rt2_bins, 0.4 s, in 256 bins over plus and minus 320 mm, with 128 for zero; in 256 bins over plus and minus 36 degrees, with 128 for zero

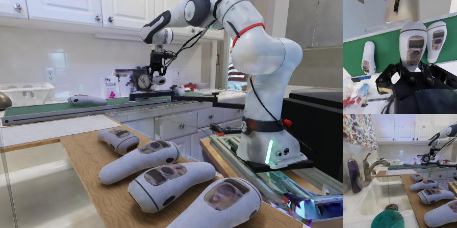R 280 -725 154, 3 -8 -100, 97 25 1, 54. Camera 400 591 237, -16 -96 -22, -99 17 0

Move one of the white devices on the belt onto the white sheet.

0 130 129 128 128 129 132 213
